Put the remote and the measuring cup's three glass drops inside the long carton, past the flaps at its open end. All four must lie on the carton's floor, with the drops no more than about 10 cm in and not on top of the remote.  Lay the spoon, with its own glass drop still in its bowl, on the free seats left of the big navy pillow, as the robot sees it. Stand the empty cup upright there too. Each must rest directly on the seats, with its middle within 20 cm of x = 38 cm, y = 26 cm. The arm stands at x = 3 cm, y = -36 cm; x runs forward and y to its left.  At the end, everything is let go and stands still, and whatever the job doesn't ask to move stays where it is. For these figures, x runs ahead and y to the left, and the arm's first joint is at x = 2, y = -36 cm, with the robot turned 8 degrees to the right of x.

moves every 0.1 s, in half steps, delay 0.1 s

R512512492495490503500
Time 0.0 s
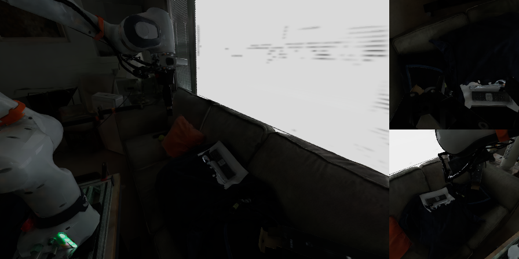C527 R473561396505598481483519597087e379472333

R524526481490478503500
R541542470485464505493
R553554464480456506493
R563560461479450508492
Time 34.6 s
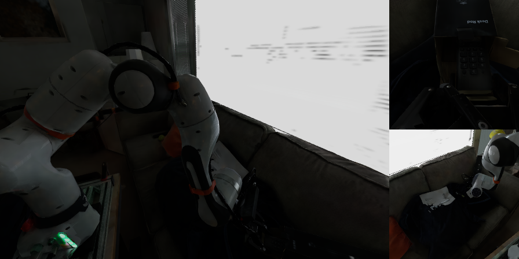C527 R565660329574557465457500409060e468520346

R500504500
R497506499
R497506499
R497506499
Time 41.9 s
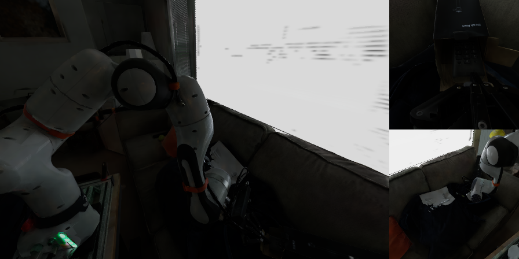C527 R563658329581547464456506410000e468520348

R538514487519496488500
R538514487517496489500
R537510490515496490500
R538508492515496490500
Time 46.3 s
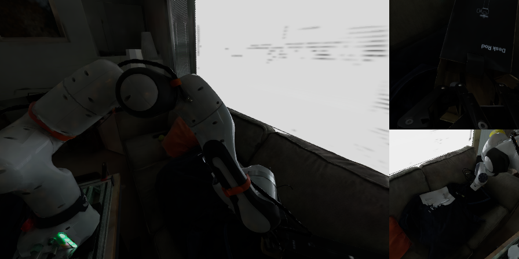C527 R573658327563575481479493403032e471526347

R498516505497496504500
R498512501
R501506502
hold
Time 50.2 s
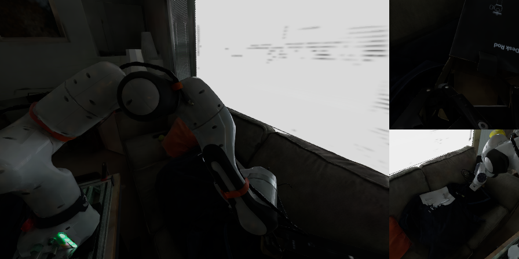C527 R573660329562576481482491402061e471528347

hold
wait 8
R493492504500500500486
R483484506500500500486
R467468510499504498475
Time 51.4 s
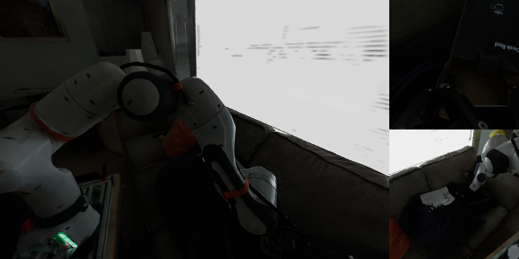C527 R573660330562576482482491402053e471527347

R454454510500508496484
R432430512503520485486
R413412511503532476494
R406410510506540477500
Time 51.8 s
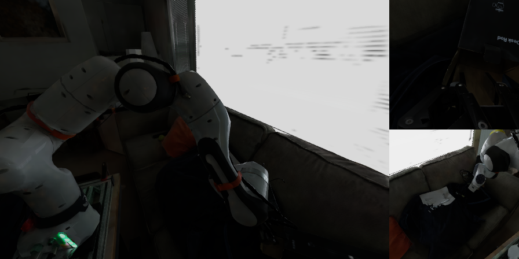C527 R569657333564574480478492403032e468522350

R404414511509542482500
R420428510513544491500
R435440504517546498500
R448454500518546504500
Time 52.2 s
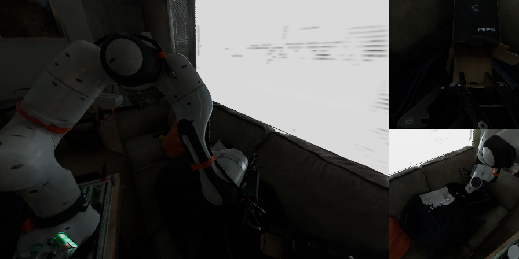C527 R558647338564570469456501410033e459510358

R456464502522542511500e468456498
R462472506523540515500e476458483
R466474508525538519500
R470476511526538520500
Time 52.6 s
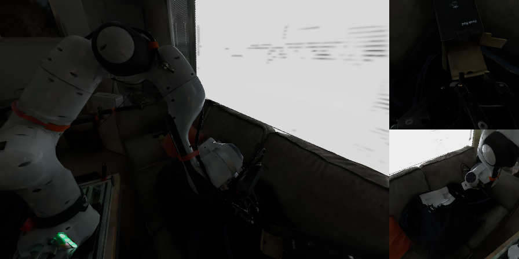C527 R554644340554575462438506422033e456506360

R470480515529536521500
R473480514530536523500
R474480511528536524500
R479478511527536522500
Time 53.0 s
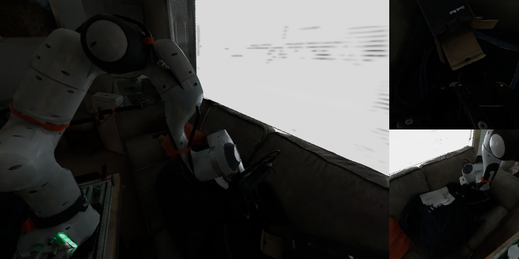C527 R552644343538585464422509438033e456503354

R480478513529536521500
R486480516530536519500
R490484516529536517500
R495486516528536515500
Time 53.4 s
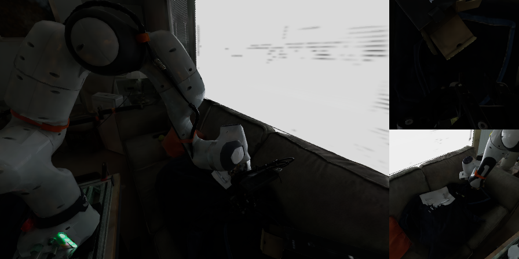C527 R548643346521593471410507457033e456500345

R497488517529536512500
R500488518530536510500
R502490517530538510500
R501492515530538507500
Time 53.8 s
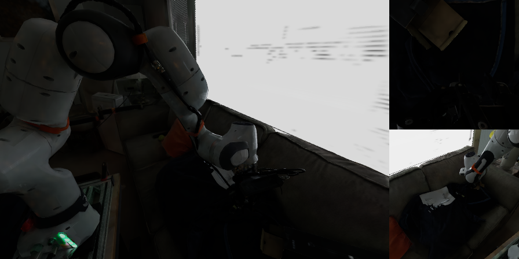C527 R546643350510598483403506477033e457500339

R502494517530538505500
R502496517530536502500
R502498517530538502500
R502502517531538500500
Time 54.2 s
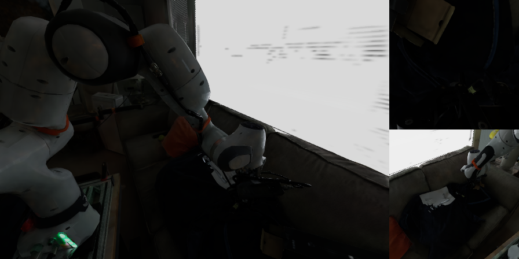C527 R545642354505600496400505498033e457500334

R502506517531540495500
R503508519532542493500
R501508520533542490500
R499508521531544486500
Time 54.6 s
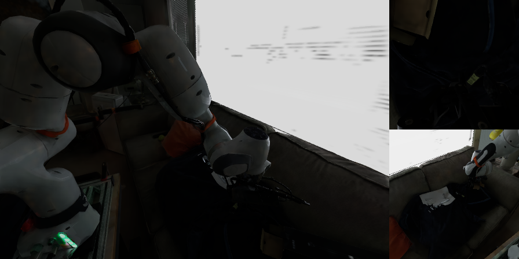C527 R545643358505599512402503518033e458500329

R500508518530546485500
R497508517530546485500
R497506517530546485500
R497506517530546485500
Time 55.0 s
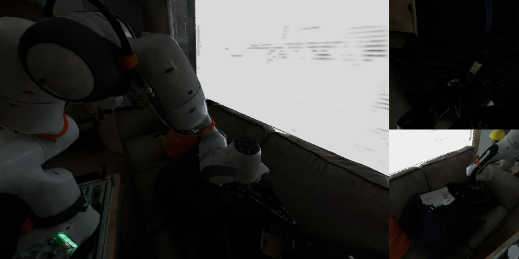C527 R544645362515596525408504539033e459502323

R498506514530546485500
R501504506521534489500
R501504506520532490500
R505502506520532490500
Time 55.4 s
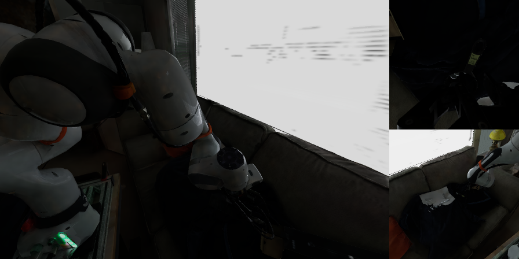C527 R543647365526590535418502557033e460506313

R505500509519530488500
R503502510520532487500
R502504508521532489500
R502504508521532489500
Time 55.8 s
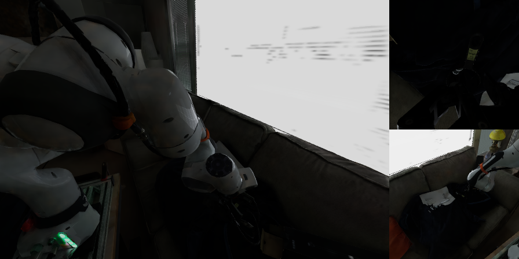C527 R543647368534586538425500567033e461510308

R504502503516524492500
R504500500510516493500
R507496496504510495500
R508492494503506496500
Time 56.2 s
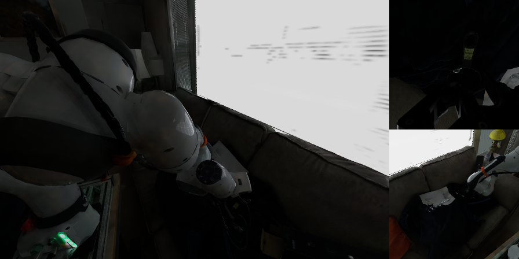C527 R542649369540582541432497573033e462516302

R508490494500506496500
R508490494500504496500
R505492493
R500496496
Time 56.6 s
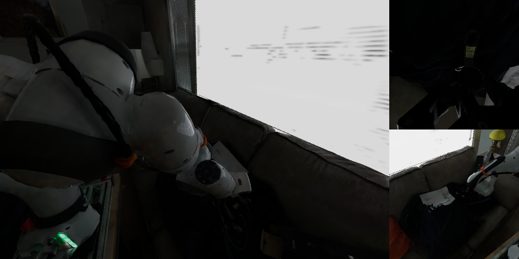C527 R543648369542581540434497575033e462516302

R498498496
hold
hold
hold
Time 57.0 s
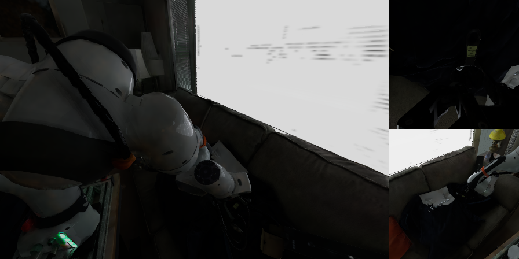C527 R543647368542581540434497575033e462516301

hold
hold
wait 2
R508524507504500498500
R514542513506498499500
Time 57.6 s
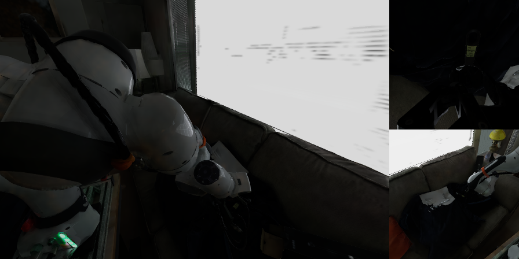C527 R543647369542581540434497575033e462517301

R517554516506498499500
R523562515
R524560512
R524554512
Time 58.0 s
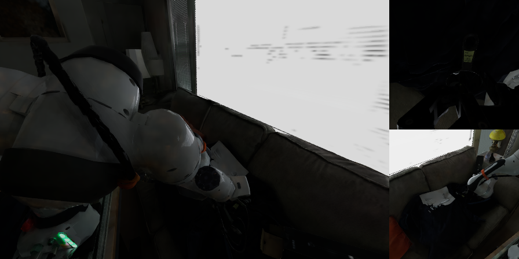C527 R543652371542580543433495574033e464522300

R523544511
R521538510
R520534508
R519532506
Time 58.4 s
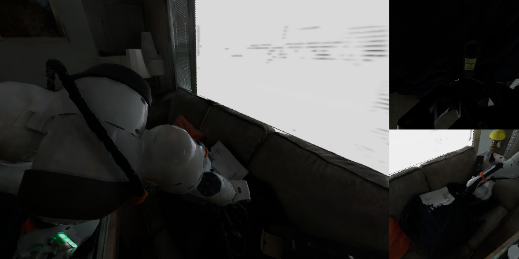C527 R544657372542579544434494575033e466528299

R516534505
R516534505
R515530503
R514524502
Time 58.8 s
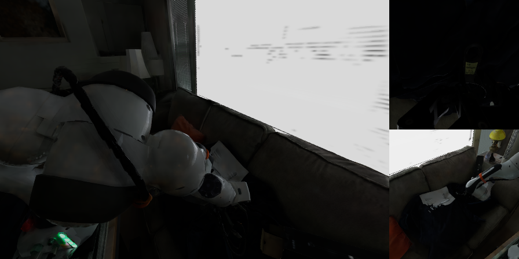C527 R545660373542579544434493575033e467530300

R513520500
R513516500
R511514499
R509512500
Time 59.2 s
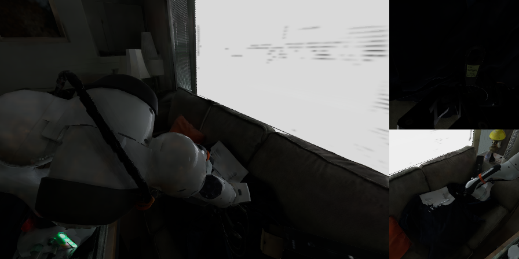C527 R545661373542579544434494575033e468532301

R507510501
R504506500
hold
hold
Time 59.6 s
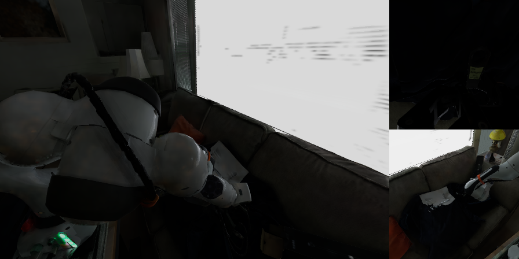C527 R547663373543580543433496574033e469533302

hold
hold
hold
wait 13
R496498502502500499467
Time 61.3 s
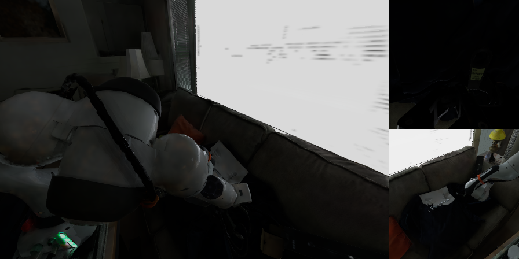C527 R547663373543580543433496574033e469533302

R496498502502500499467
R498498501502500499470
R498500501502500499479
R500500500502500499482
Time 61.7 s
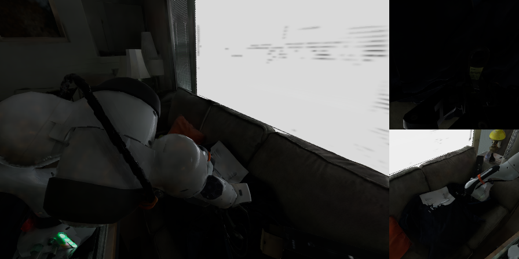C527 R546663373543580543433496574017e469533301

R501502502500500500482
R501502502500500500482
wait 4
R503486501
R502470499
R500448496
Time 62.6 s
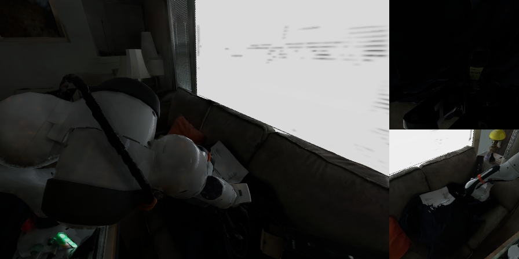C527 R546662373543579543433495574017e468532301

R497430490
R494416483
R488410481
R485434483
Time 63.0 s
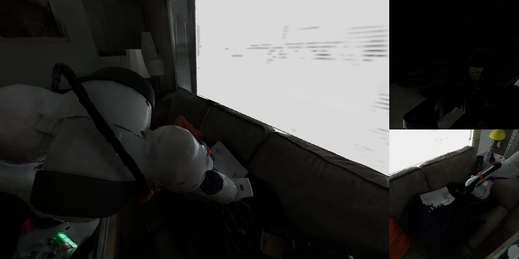C527 R548653373545578544433498574010e466527300

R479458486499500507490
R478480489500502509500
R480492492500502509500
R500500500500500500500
